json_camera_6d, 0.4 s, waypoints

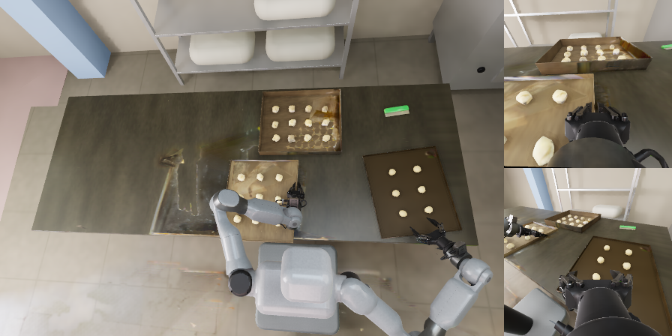R 770 254 1479, -29 -46 84, 88 -47 5, 89. L 249 85 1774, 18 -57 80, 98 6 -17, 18. Camera 1725, -14 -34 -93
{"right": {"position": [0.770, 0.254, 1.479], "rotation": [-0.373, -0.755, -0.539, 0.881, -0.470, 0.048], "gripper": 0.089}, "left": {"position": [0.249, 0.085, 1.774], "rotation": [-0.050, -0.821, -0.569, 0.983, 0.060, -0.174], "gripper": 0.018}}

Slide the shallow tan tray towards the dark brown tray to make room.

{"right": {"position": [0.770, 0.254, 1.479], "rotation": [-0.373, -0.755, -0.539, 0.881, -0.470, 0.048], "gripper": 0.089}, "left": {"position": [0.243, 0.075, 1.748], "rotation": [-0.050, -0.823, -0.567, 0.984, 0.058, -0.171], "gripper": 0.020}}
